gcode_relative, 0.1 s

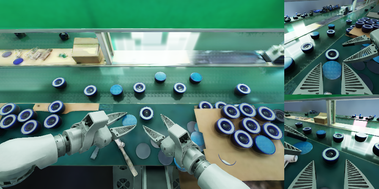R 460 10 65, 71 45 -54, 54 -84 0, 89. L 456 125 101, 48 -62 -62, -80 -60 -1, 59. Camera 286 63 593, 52 0 -85, 0 -100 0

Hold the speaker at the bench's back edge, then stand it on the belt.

T1 G91 G1 X0.0 Y-0.4 Z-0.1 A0.0 B0.0 C0.0 S90.3
T2 G91 G1 X0.0 Y0.0 Z0.0 A0.0 B0.0 C0.0 S54.3
